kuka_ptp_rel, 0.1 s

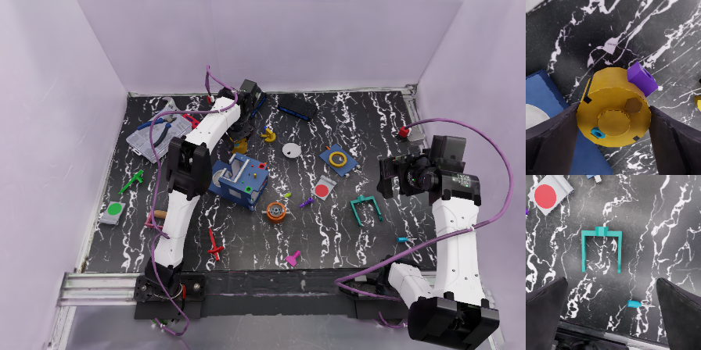R joints -13 55 58 -57 -18 -21, 230 -316 205, 63 16 -76, 24 -97 0, 85. L joints -24 140 131 -71 -21 -62, 470 124 69, 29 24 -92, 64 -77 0, 60. Camera -178 29 962, 50 1 -87, -1 -100 -1

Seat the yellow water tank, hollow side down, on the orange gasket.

R: PTP_REL {A1 0.19, A2 0.12, A3 0.38, A4 -0.24, A5 -0.47, A6 -0.48}
R: GRIP(85.5)
L: PTP_REL {A1 -0.09, A2 0.07, A3 0.71, A4 -0.55, A5 0.05, A6 0.35}
L: GRIP(18.8)
